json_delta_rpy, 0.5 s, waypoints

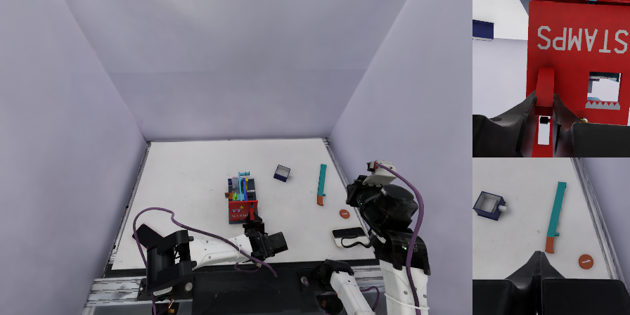R 239 -356 323, 91 -19 -36, -21 -98 0, 0. L 224 -34 125, 71 -1 -70, 0 100 -1, 16. Camera -55 41 878, 62 -2 -79, -4 -100 0

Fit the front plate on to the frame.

{"right": {"position": {"x": 0.0, "y": -0.1, "z": 0.2}, "rotation": {"roll": 0.1, "pitch": 0.0, "yaw": 0.0}}, "left": {"position": {"x": 3.4, "y": 1.7, "z": -3.3}, "rotation": {"roll": 1.1, "pitch": -1.0, "yaw": 1.0}, "grip": 0.01}}
